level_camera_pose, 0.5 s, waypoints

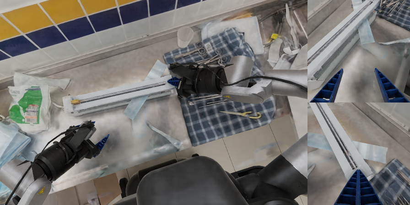R 66 789 232, -64 74 20, 29 0 96, 0. L -197 760 41, 47 71 53, 75 0 -66, 67. Camera 892, 0 98 19, 100 0 0
R517697308436574520529500596000 L451690260547571553575500434067

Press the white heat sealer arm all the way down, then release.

R517698308436574520530500595000 L451690260547571553575500434068
